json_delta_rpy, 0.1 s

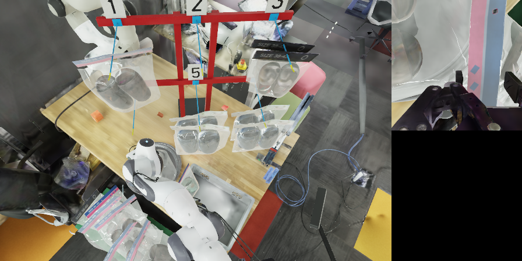R 691 344 91, -21 30 -93, -96 11 25, 56. Camera 190 140 1439, 49 -12 -86, -22 -98 1

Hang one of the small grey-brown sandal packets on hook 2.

{"arm": {"position": {"x": -0.8, "y": 1.2, "z": -4.5}, "grip": 0.63}}
